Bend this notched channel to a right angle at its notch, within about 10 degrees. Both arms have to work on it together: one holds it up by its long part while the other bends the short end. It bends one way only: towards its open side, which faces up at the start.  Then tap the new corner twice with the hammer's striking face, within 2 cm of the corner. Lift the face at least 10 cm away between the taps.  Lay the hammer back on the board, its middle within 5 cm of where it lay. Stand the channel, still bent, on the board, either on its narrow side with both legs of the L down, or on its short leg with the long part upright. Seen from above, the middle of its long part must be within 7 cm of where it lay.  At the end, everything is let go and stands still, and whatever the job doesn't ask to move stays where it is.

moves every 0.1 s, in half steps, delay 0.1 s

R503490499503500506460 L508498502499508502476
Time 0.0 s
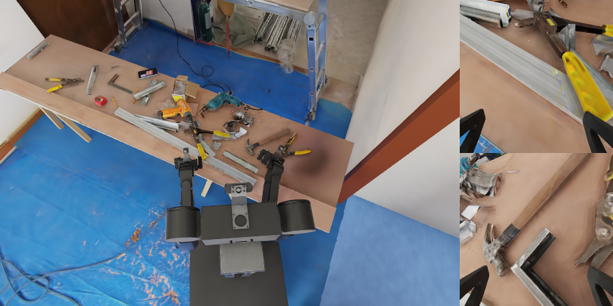C562 R555818416493563577587541475099e555815307 L444814409493560580600501508099e441813298

R501480498509498514460 L519494503499514502476
R510456498519498524465e541502485 L535488507498528508487
R520432497528500533486e555502481 L549484510496540512500
R532426490530498529500 L555478515497548514500
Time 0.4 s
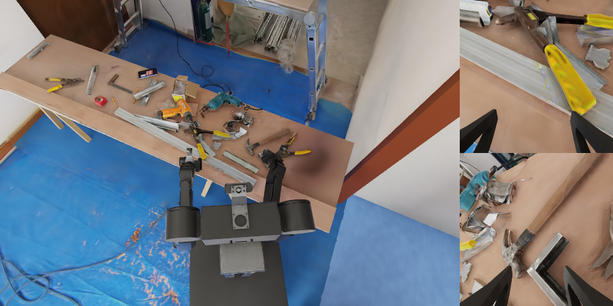C562 R555810418481550584579559483050e557815306 L451815408507563577599504488074e436812300

R527428487532498534500 L554470521498548512500
R526428489531500536500 L554478521495548513500
R528432490529500535500e524498479 L557484520495548513500
R521448490524500528500e532498483 L555488520495548513500
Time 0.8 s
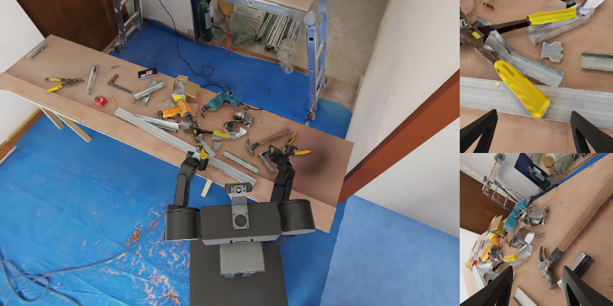C562 R559795417468521592557582500050e562815303 L464811410529567568587510452074e426807309

R517468489513500514500 L555490520495548513500
R507484490506500510500 L553492520495546513500
R501490494e521498490 L551492519494548512500
R498496495e530498491 L549494519493548514500
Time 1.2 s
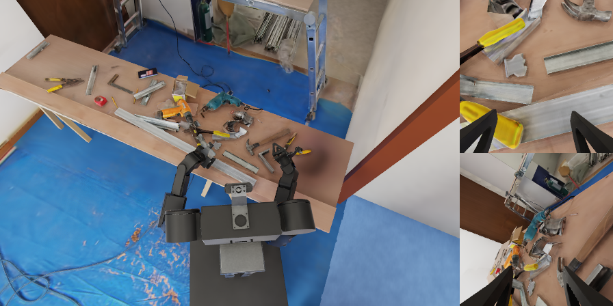C562 R562791417468514594552585505050e565815302 L475809411545572553567513427074e420802321

R494500490 L544496523494546515500
R496498491 L548498520494546512500
R495496493 L544504518493546514500
R496498495e523498494 L544504518493546514500
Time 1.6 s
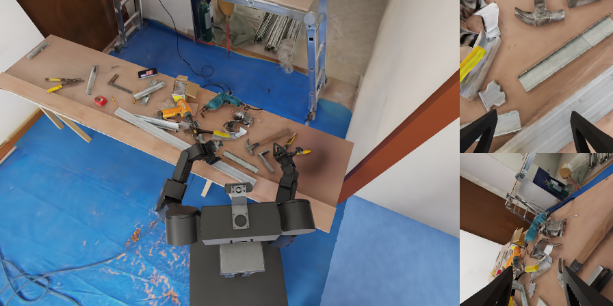C562 R562790416468513594552585506050e568815301 L486808413554578532534514407074e418793338

R497500496e526496493 L544506520493546514500e509430595
R500502496 L549506519492548512500e522426597
L543508518493548514500
L541512517491546513500
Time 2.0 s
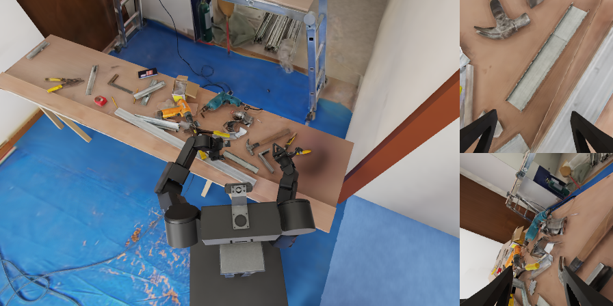C562 R561790416467514593552585506050e571815300 L495810414553584506493511401074e422779357

L543514513491546513500
Re519498498 L539518516491544513500
Re521498499 L536524517491544513500e570394586
L537532515489536508500e563382578
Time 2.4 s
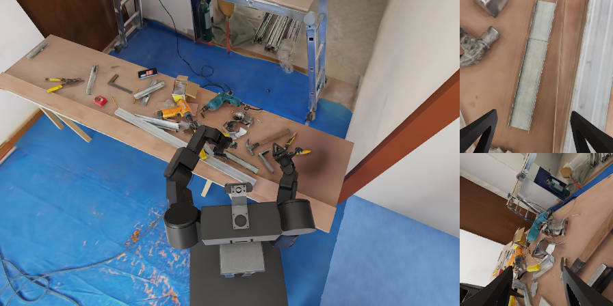C562 R561790416467513593552585506050e572814300 L505815414547586482459504409074e435766372

L515534519499536515500
L517528511498520508500
L516536499501512512500
L508518502
